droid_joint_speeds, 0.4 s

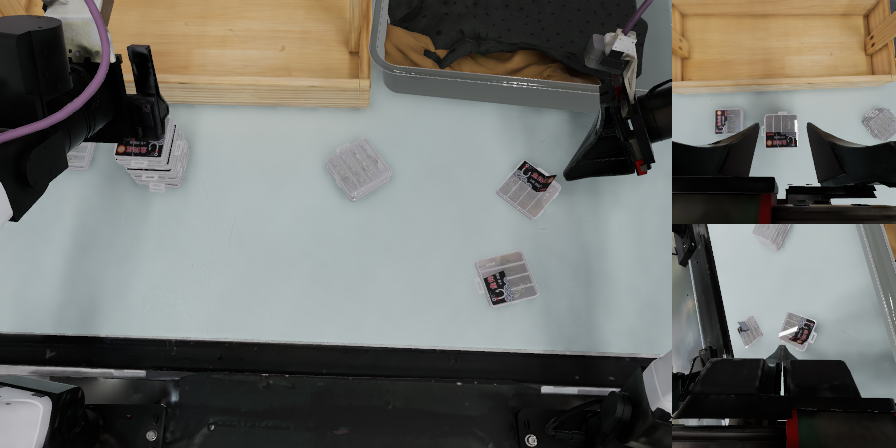R joints -17 121 87 -81 -50 -87, 322 -291 80, -4 81 -58, 84 -29 -45, 0. L joints -8 78 47 -8 -2 -4, 373 258 142, 79 -8 -61, -6 -100 5, 74. Camera 0 -1 708, 36 1 -93, 1 -100 -1

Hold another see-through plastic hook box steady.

[0.00, 0.00, 0.00, 0.00, 0.00, 0.00, 1.00, -0.35, -0.15, -0.16, 0.00, -0.11, -0.09, 0.99]
